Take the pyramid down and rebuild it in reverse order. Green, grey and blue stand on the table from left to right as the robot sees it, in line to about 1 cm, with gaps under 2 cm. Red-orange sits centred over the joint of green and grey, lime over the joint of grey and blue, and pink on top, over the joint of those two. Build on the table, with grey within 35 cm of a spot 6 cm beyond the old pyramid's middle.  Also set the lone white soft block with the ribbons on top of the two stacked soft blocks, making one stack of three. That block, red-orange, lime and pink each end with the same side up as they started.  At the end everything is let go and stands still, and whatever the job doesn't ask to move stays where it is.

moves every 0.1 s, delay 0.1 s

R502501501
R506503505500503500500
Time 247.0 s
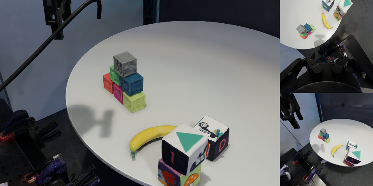C538 R457591423499600501495501400085

R513506511500507500500
R522510518500512500500
R531515526500517500500
R538521534500521500500
R544528542500525500500
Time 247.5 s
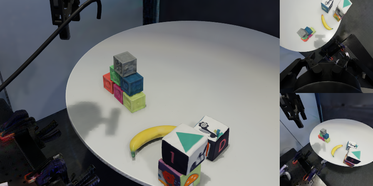C538 R463594428500600501485501401085

R547535550499528500500
R548542557499531500500
R548548563499533500500
R545554567500534500500
R542559569500534500500
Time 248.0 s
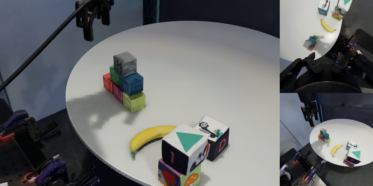C538 R478607446500600500452500412085

R536563569500534500500
R531565567500532500500
R524565564500530500500
R519562558500527500500
R513556551500524501500
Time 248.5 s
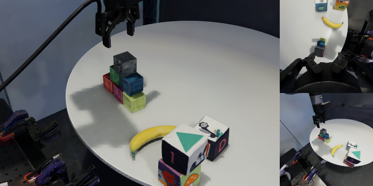C538 R487623464500600501428501431085

R509547542499519501500
R505535530499514501500
R503524520499509500500
R501514511500505500500
R500508506
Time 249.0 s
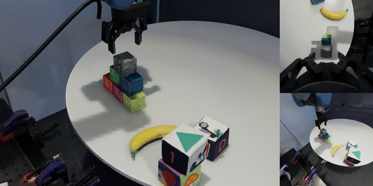C538 R490634474500600500418500443085

R500505502
R499504501
R499503500
R498503500
R498502500
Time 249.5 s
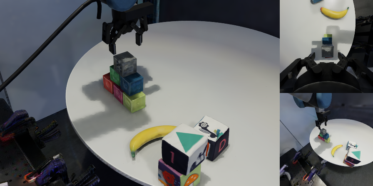C538 R490635475501600501417501444085

R498502500
hold
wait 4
R499505499
R499511500
R498517500
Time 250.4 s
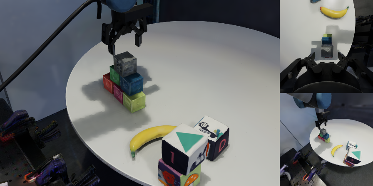C538 R489636475500600500417500444085

R498521500
R497523501
R498523501
R498522501
R499520500
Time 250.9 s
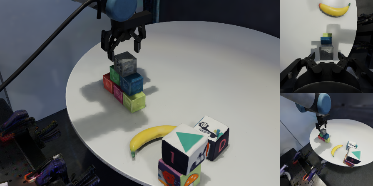C538 R489643475500600500417500444085

R500519500
R500516500
R501513500
R501509500
R501505500
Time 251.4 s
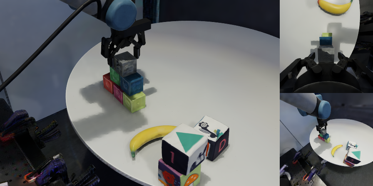C538 R488648475500600500417500444085

R501503500500500500460
R501502500500500500460
R501502500500500500460
hold
R501500500500500500460
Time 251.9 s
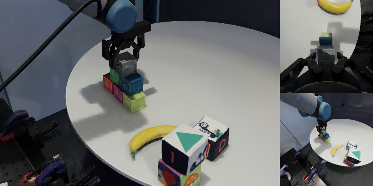C538 R488649475500600500417500444063

R500500500500500500460
R500493500500500500460
R500487500500500500460
R500481500500500500460
R501476500500500500460
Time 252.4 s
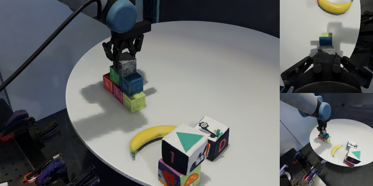C538 R488647475499600500417499444045

R501473501
R502472501
R502477501
R502482501
R502487501
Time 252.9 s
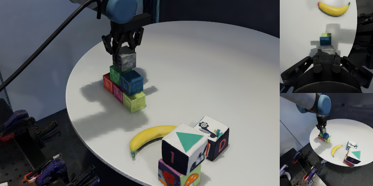C538 R488642475499600500417499444045

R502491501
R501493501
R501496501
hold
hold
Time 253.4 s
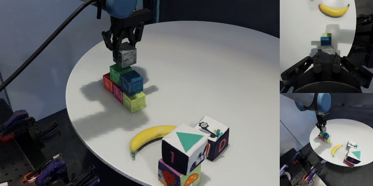C538 R489639475500600500417500444045

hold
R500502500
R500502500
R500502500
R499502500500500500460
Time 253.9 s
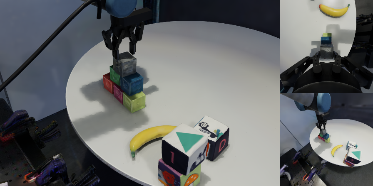C538 R489639475500600500417500444037

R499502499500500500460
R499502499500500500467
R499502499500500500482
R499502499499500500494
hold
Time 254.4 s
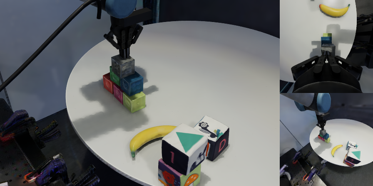C538 R489639475500600500417500444001

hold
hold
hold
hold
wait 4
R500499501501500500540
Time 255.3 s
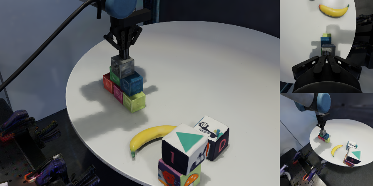C538 R488640475500600499417500444001

R500498501501500500540
R500498500501500500540
R500498500500500500540
R501498500500500500540
R501498500500500500540
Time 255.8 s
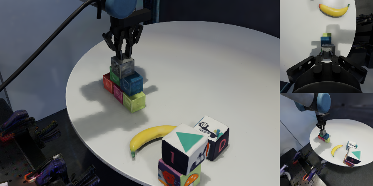C538 R488640475500600500417500444038

R501498500500500500540
R501499500500500500540
R501499500500500500540
R501499500500500500530
R501500500500500500515
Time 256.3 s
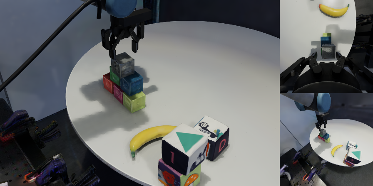C538 R488639475500600500417500444080

R500500500500500500506
hold
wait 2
R498504498
R496507496
R495511496500499500500
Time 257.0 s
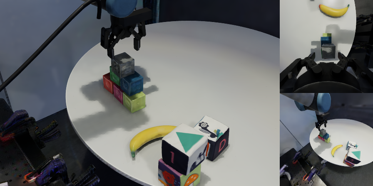C538 R488640475500600500417500444085

R494514495
R495516496
R496518497500498500500
R497519498
R498520498
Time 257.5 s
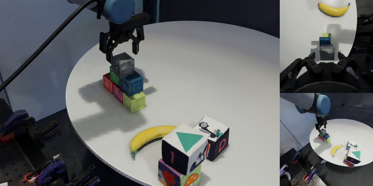C538 R487643474500600500418500443085

R498517499
R498515499
R498512499
R498509499
R499507499500500500460
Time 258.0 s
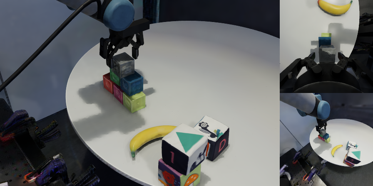C538 R487647474500600500418500442085

R499505499500500500460
R499504499500500500460
R498503499
R498503499500500501460
R498503499500500501460
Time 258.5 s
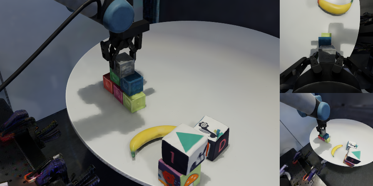C538 R487648474500600500418500442047

R499502499500500501460
R499502499500500500460
R499501499500500500460
R499501500500500500460
hold
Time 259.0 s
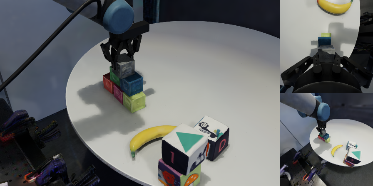C538 R487649474500600500418500442045

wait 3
R500494500
R500488500
R500482500
R501476501
R501473501
R502471502
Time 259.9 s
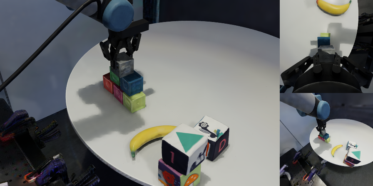C538 R486645473499600500418499442045

R502476502
R503481502
R503486502
R503489502
R503491502
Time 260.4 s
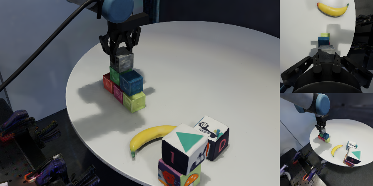C538 R486642473499600499418499442045

R503492502
R503493502
R502494502
R501497501
hold
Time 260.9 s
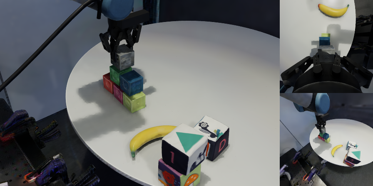C538 R487640473500600500418500442045

hold
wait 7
R504502503
R509503507
R513504511
R517504514
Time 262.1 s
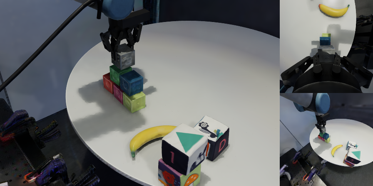C538 R489640475500600500418500442045

R518504515500499500490
R519504516
R520504516
R519504516500498500490
R520504516
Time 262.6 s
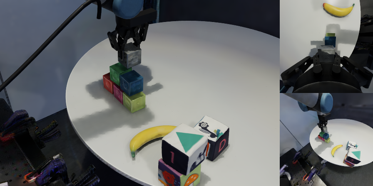C538 R493641479500600500419500442045

R520504516
R520504517
R520504517500498500490
R520504517
R519504517
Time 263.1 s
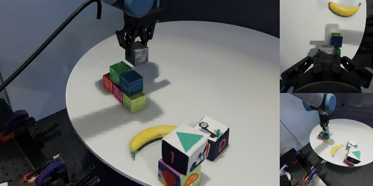C538 R499643483500600500420500441045

R519504516
R519504516500498500490
R519504516
R519504516
R519506516
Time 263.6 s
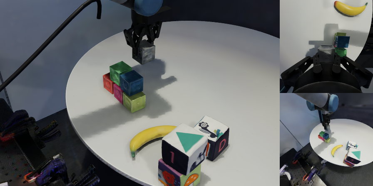C538 R505644488500600500420500439045

R519507516499498500490
R518510515
R517512514
R515516512
R513518510
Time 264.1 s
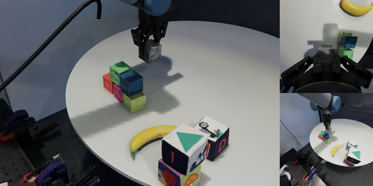C538 R510647492500600500421500438045

R510521508
R508522506
R506523505
R504524503
R503524502
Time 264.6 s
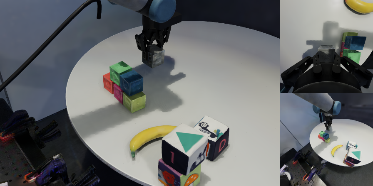C538 R512653494500600500421500438045

R502525501
R501526501
R500526500
R500526500
R500526500
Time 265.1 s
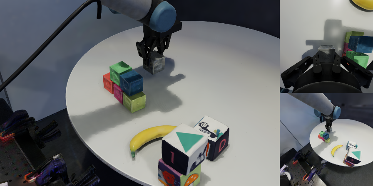C538 R513660494500600500421500438045

R500526500
R499526500
R499527500
R499527500
R499525500
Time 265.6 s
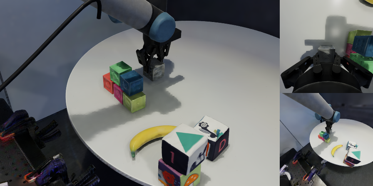C538 R513667494500600500421500438045

R500523499
R500519499
R500515499
R500511499
R500508499
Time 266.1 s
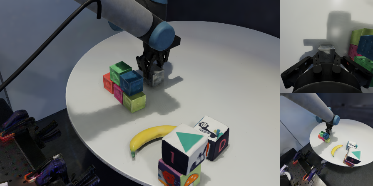C538 R513673494500600500421500438045

R500506499
R500504499
R500503499500500501540
R500501500500500501540
R500499500500500500540
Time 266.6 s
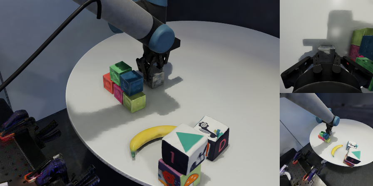C538 R513674494500600500422500438045

R500497500500500500540
R500490500500500500540
R500484500500500500525
R501478500500500500510
R501473501
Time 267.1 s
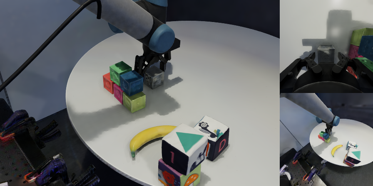C538 R512673494499600499422499438085

R502471501
R502469502
R503468502
R503473502
R503473502
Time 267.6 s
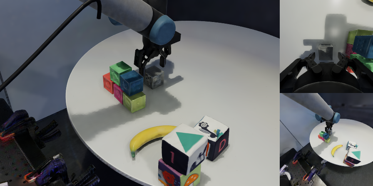C538 R512666494499600499422498438085

R502472502
R502471502
R502469501
R502468501
R502467501
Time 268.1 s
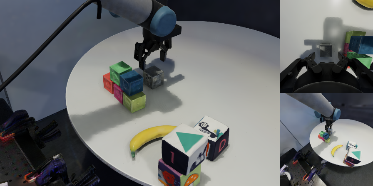C538 R512661494499600499422498438085

R502467502
R502472502
R502478502
R502484502
R502488501
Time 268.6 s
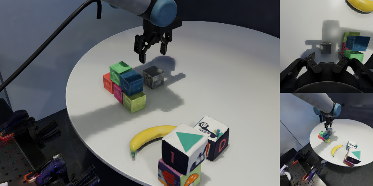C538 R512655494499600499422498438085

R502490501
R502492501
R501494501
R501497501
hold
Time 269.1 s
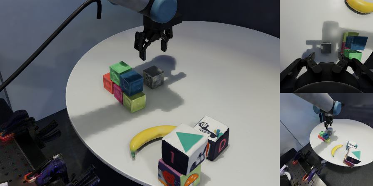C538 R513652494500600500422500438085

hold
R500502500
R500502500
R500502500
R500502500
R499502500
R499503500
R499503499
R492502496
R471501487
R445500475
R421499463
